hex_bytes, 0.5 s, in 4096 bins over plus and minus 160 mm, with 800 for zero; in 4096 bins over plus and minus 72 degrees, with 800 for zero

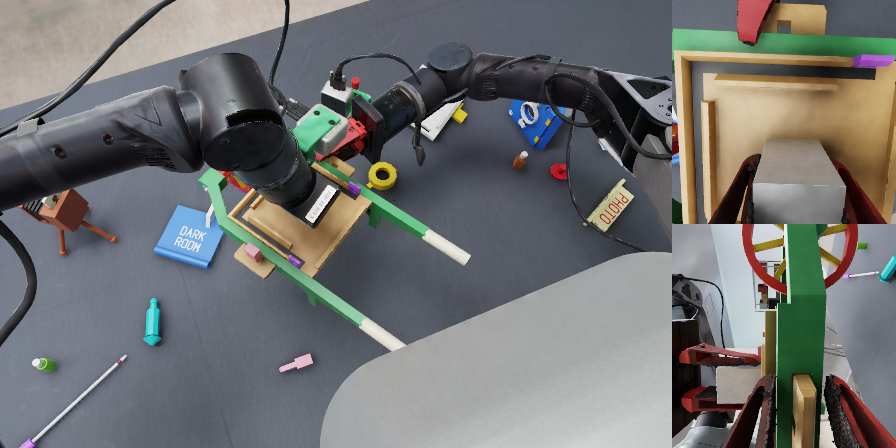R -11 545 333, -78 4 -62, 2 100 4, 24. L -44 509 255, 14 97 19, 81 -1 -59, 32. Camera 783, 0 91 41, 100 0 0

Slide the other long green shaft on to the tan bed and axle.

8187E77D47FA80A8029858088057FD7FC80280AFFF
